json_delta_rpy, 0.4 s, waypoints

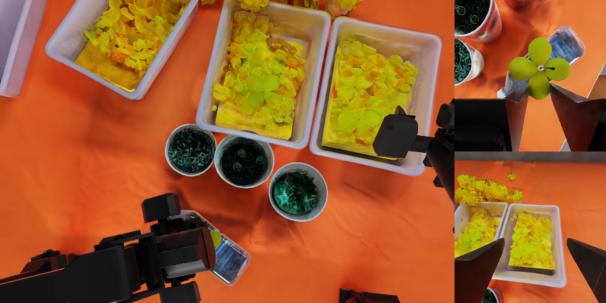R 347 -305 287, 76 1 -65, 1 -100 -1, 85. L 93 54 138, 9 -26 -96, -93 -36 1, 27. Camera 156 -6 842, 17 1 -99, 12 -99 1

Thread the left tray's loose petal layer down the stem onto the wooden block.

{"right": {"position": {"x": 0.1, "y": 0.1, "z": 0.3}}, "left": {"position": {"x": 0.0, "y": 0.1, "z": -6.6}, "rotation": {"roll": -0.1, "pitch": 0.0, "yaw": 0.4}, "grip": 0.53}}
